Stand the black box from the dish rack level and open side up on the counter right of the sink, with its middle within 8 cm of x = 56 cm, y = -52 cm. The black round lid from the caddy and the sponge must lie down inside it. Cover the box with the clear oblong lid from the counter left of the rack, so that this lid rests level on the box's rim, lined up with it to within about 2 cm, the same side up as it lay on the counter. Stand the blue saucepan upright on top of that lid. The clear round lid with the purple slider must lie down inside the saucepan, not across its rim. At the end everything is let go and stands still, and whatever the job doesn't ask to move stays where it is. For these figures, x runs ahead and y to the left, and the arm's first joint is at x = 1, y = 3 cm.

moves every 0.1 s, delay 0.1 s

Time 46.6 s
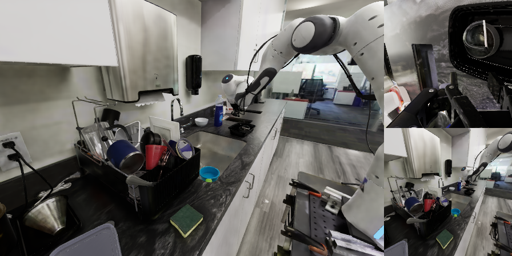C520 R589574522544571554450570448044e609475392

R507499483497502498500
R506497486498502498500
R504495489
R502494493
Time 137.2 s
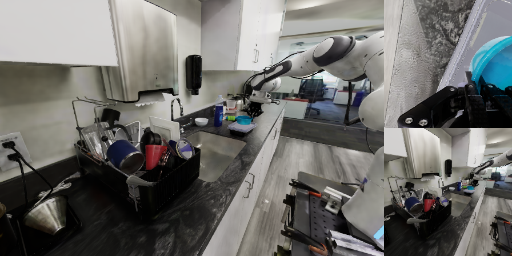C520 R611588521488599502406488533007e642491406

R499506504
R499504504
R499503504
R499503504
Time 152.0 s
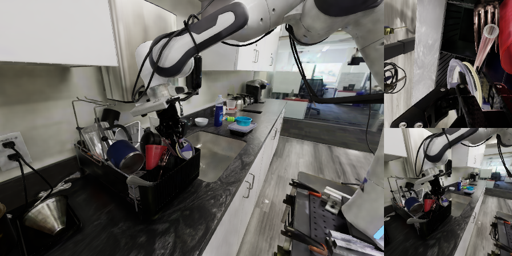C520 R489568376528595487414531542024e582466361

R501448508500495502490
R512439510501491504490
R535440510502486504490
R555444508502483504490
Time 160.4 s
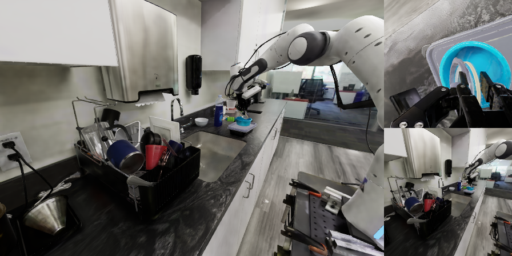C520 R599574522534593516418538458022e612483399

R502513493501504501490
R502510494500503500490
R502509494500503500490
R502509494501503500490
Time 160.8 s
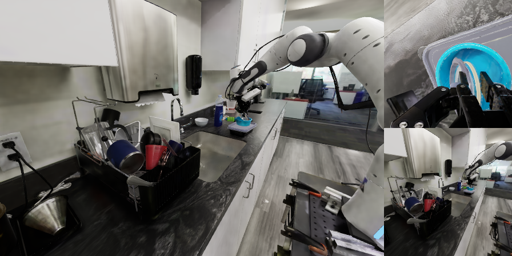C520 R599577521534593516417538458022e612484400

R501510494501503501490
R501511494501503501490
R502508494501503501490
R502506494500503501490
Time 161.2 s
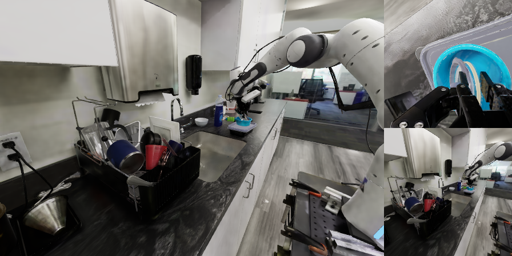C520 R598580521534593516418538458022e612485400

R502503494500504500490
R502502494500504500490
R502502494501504500490
R502502494501503500490
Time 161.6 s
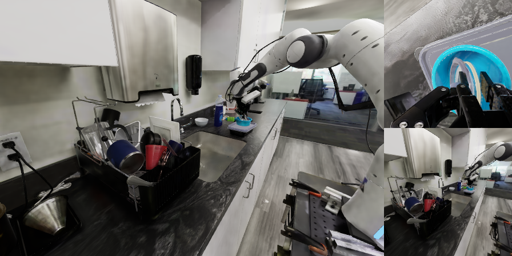C520 R599580521534593516417538458022e612485401

R502502494
R501501495
R500499496
R500497497
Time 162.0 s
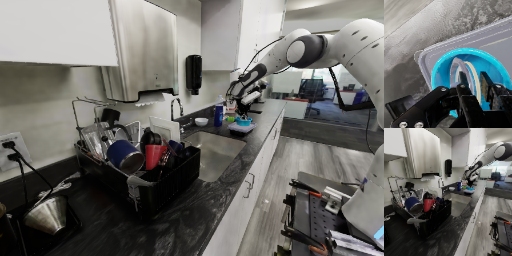C520 R599582521535592516417538460022e612485400

R500496497
R500496497
R500497498
hold
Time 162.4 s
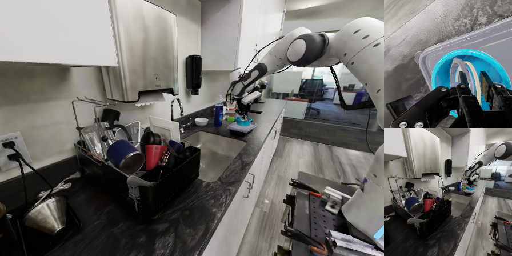C520 R599581520534592516416538460022e612484400

hold
hold
R499502501
hold
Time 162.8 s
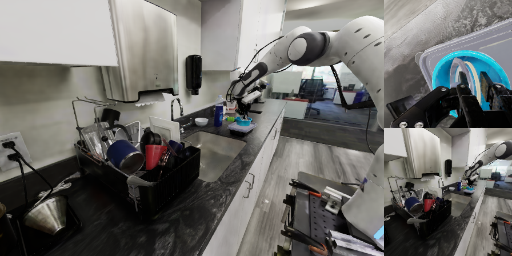C520 R599581520534592516416538460022e613484400

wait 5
R500501501500500501523
R500501501500500501523
R500501501499500501523
R500501501499500500515
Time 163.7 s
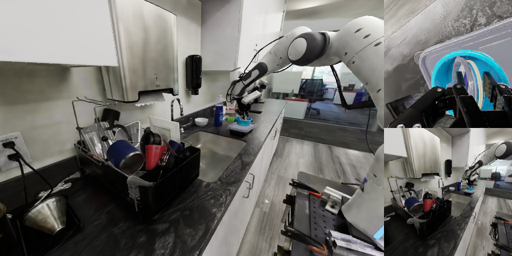C520 R599581520534593516416538460035e613484400

R500501501499500500505
hold
hold
hold
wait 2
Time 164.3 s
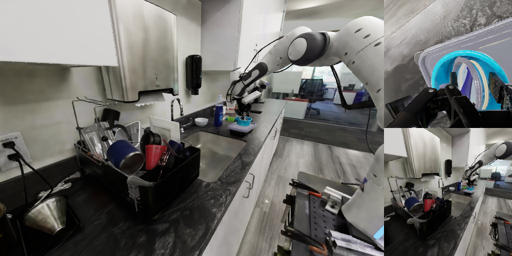C520 R599581520534593516416538460045e613484400

hold
hold
R497489497
R493479495
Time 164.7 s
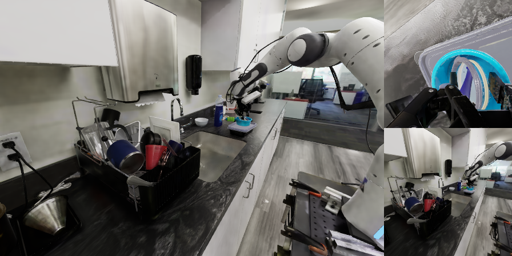C520 R599581520534593516416538460045e613484400

R490467492
R488458489
R491444480
R494434472
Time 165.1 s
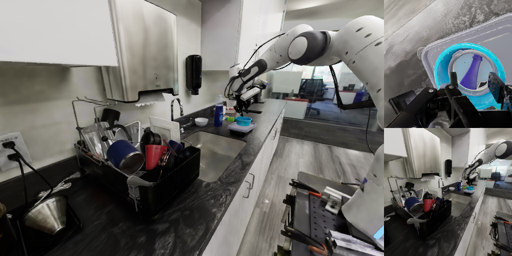C520 R597574520534593516416538460045e612482399

R498427465
R501426458
R502448462
R503472469
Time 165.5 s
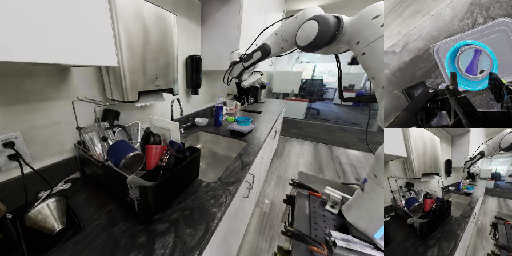C520 R595553516534592517416538461045e613473393

R503493476
R503505482
R502507485
R502504487
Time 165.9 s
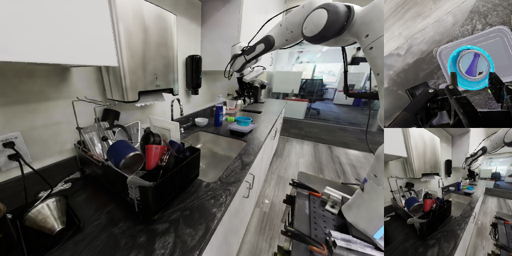C520 R595548512535592516417538460045e614468389

R501501489
R501501491
R501503494
R502505497
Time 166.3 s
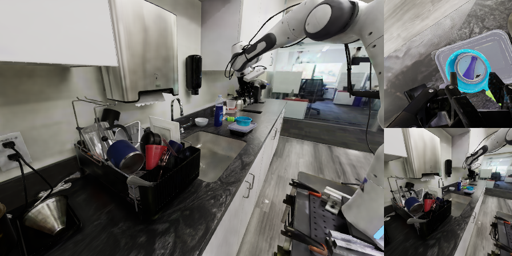C520 R595547509534593516416537460045e614466387

R502505500
R501504501
R500502502
R499500502
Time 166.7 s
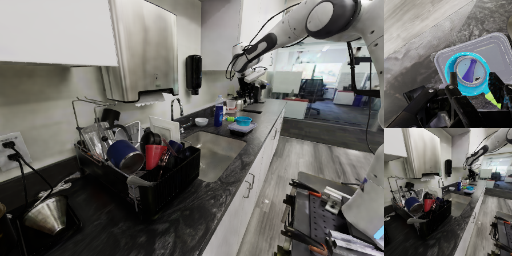C520 R596548508534593515417537460045e614465387

R499499502
R499499502
R499499502
R499499502
R499499502
R499499502
R499499502
R499499502
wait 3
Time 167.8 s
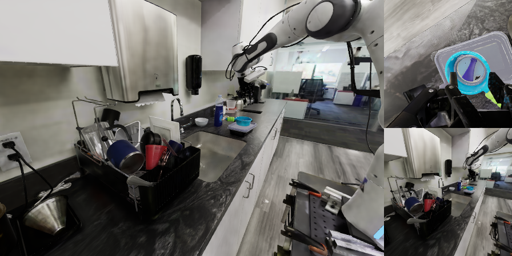C520 R596548509534593516417538460045e614465387

hold
R500502501
R500502501
hold
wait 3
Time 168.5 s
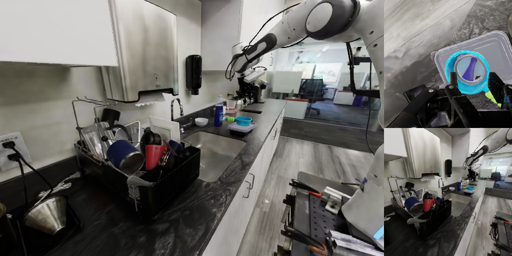C520 R595548509534593516416537460045e614466387

hold
hold
R501499498
R501499498
hold
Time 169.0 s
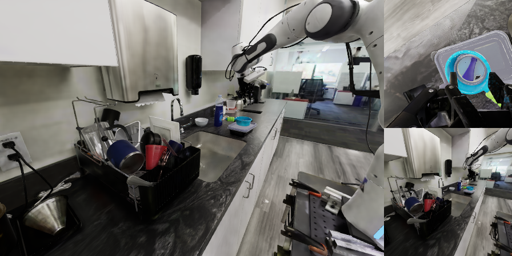C520 R595548509534593516416538460045e614466387

done
